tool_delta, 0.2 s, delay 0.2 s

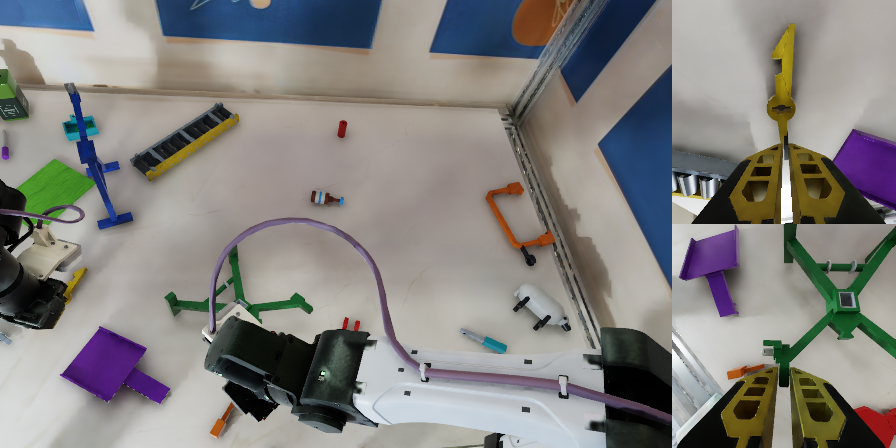R -47 636 155, -40 88 26, 63 6 78, 10. L -354 676 233, 1 100 -1, 98 -1 -22, 3. Camera 699, 10 84 54, 99 -12 0

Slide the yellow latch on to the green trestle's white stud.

R540500419510498522490 L511554451492531549497
